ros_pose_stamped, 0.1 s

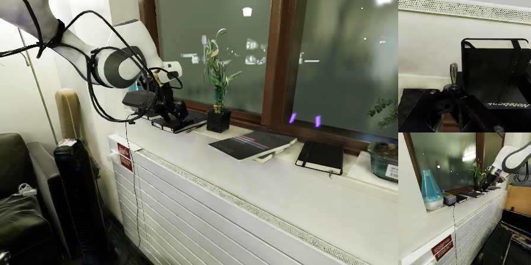R 667 62 36, 46 5 -89, -10 100 0, 69. Camera 191 -484 264, 69 63 -35, 67 -74 -2
pose: {position: {x: 0.6670, y: 0.0623, z: 0.0355}, orientation: {x: -0.048, y: 0.971, z: 0.014, w: 0.235}}
gripper: {position: 0.0690}

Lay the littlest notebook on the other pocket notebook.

pose: {position: {x: 0.6726, y: 0.0852, z: 0.0759}, orientation: {x: -0.048, y: 0.971, z: 0.013, w: 0.234}}
gripper: {position: 0.0289}
